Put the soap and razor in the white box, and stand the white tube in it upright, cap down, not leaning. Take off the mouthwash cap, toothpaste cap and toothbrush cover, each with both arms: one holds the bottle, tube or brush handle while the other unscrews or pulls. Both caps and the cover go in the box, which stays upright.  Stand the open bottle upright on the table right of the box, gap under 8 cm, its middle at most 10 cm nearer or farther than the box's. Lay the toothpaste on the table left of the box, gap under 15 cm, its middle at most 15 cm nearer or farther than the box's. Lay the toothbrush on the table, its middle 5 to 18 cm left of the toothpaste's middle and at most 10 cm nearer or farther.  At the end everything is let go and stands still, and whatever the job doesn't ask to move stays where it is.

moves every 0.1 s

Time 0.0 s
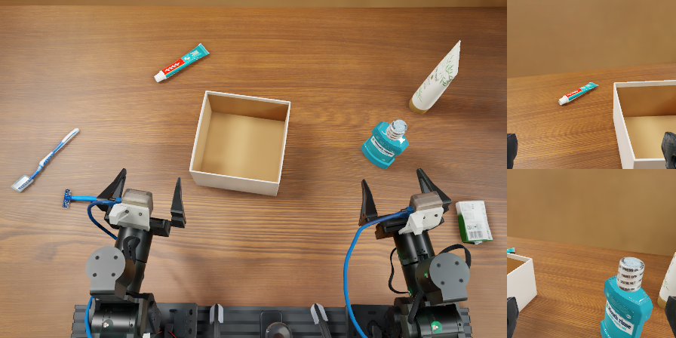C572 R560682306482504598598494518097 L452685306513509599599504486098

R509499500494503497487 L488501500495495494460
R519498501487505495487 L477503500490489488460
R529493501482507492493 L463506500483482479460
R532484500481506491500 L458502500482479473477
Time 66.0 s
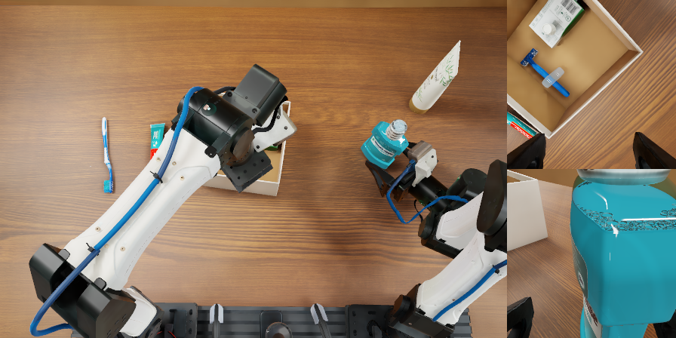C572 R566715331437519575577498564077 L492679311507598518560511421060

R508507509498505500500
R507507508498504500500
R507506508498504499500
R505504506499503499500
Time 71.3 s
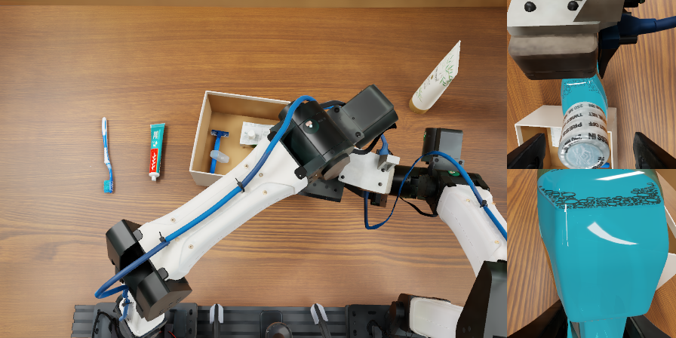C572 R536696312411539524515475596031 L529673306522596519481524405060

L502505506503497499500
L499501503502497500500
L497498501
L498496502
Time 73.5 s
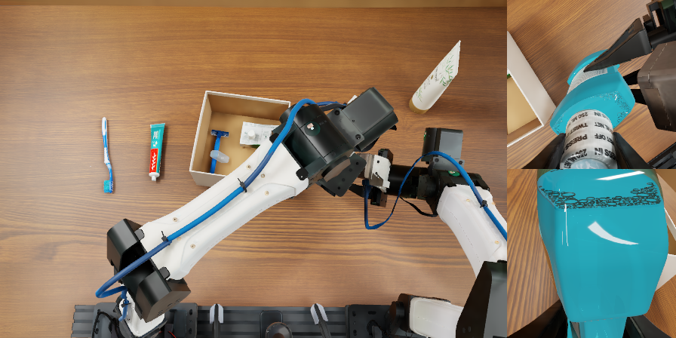C572 R536696312411539524515475596031 L529674306521595522584494446031

L501491501484437482490
L502491501484437482490
L504493502485442483490
R499498499 L504494502486448484490
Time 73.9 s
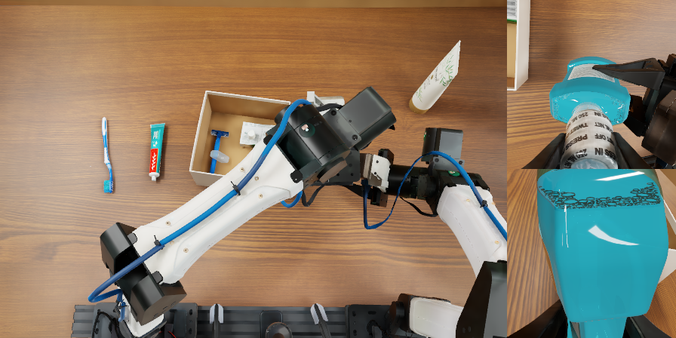C572 R536697312412541525515475596031 L530672305522595523597476504031

R499498499 L503491502491464488490
R499498499 L503487502495479492490
R499498499 L502484501497490495490
R499498499 L499484500498495498490
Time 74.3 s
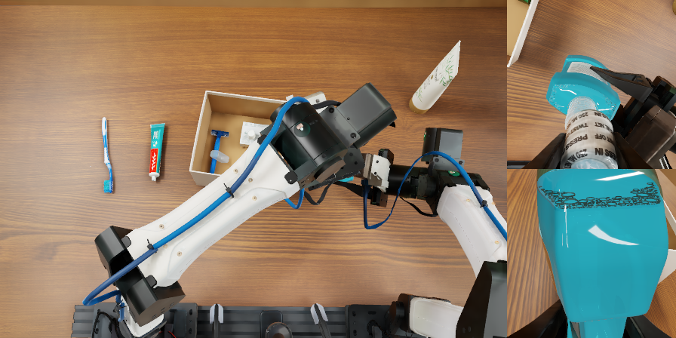C572 R536697312412541525515475596031 L529667305524594525591470527031

R499498499 L499487499
R499498499 L500489499
L498493498497500502490
L497498497497500503490
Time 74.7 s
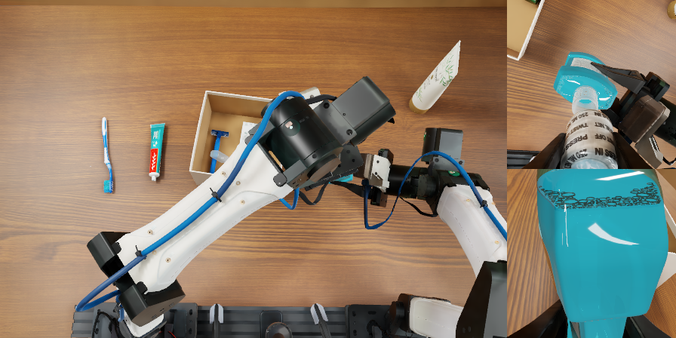C572 R536696312412540524515475596031 L527661304524594525590469529031

L500504500497501503490
L503509501497501503490
L504509502497501502490
L505510502497501502490
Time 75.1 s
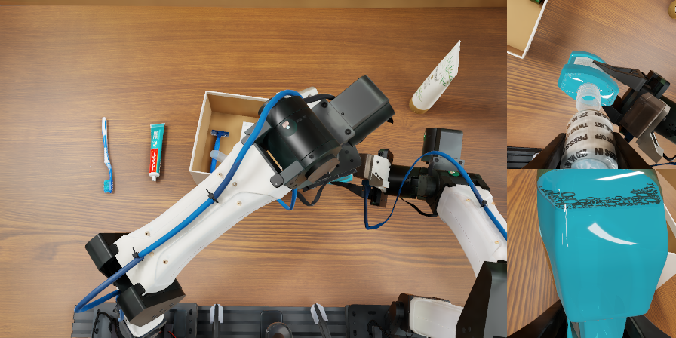C572 R536696312411540524515475596031 L526660303524594525590469530031

L505510503497501502490
L504510503497501502490
L504510502498501502490
L503508501
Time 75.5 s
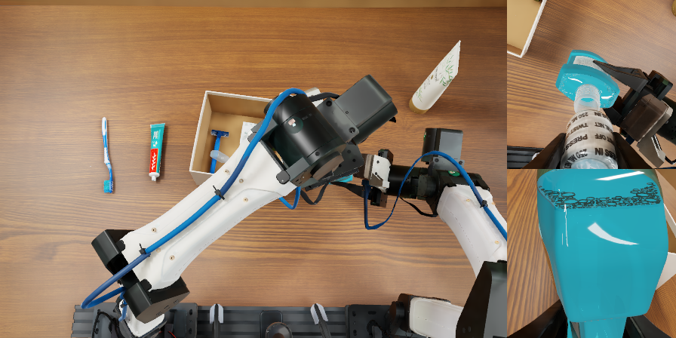C572 R536696312411540524515475596031 L527662303523595523591471530031

L501504501
L500502501
hold
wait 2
R501508510497503502490 L493499502499495497490
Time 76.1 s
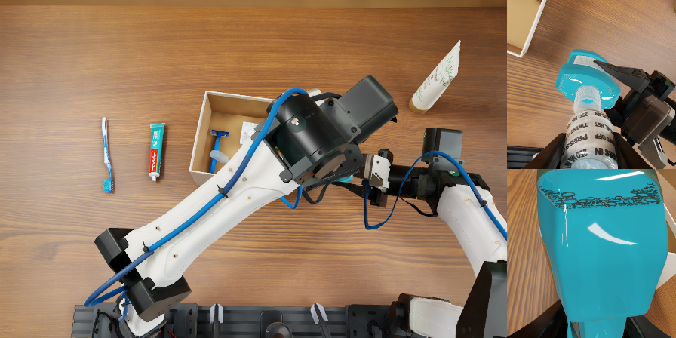C572 R536696312411539524515475596031 L528662303523595523591471530031

R502515520494506505490 L487497505499489494490
R505520531490510508490 L476510520497481491490
R506521535487512510490 L466519535497475488490
R508519541486513512490 L455530542494471489490
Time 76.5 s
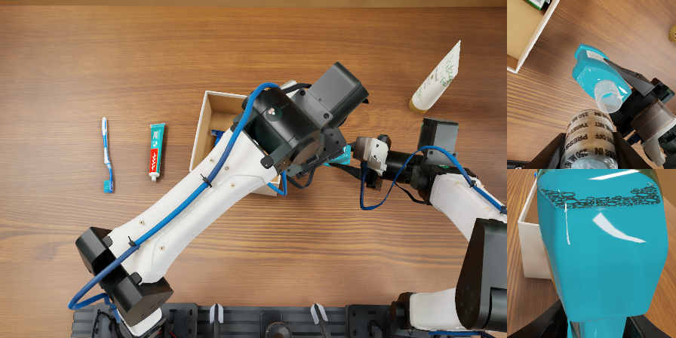C572 R536701323411535530522474594031 L524667311527593525584465542031

R509517546485514513490 L450537540490470491490
R505517550485514513490 L454548539483465493490
R500514554486514513490 L460555540478461493490
R495515545485512512490 L475559542476458492490
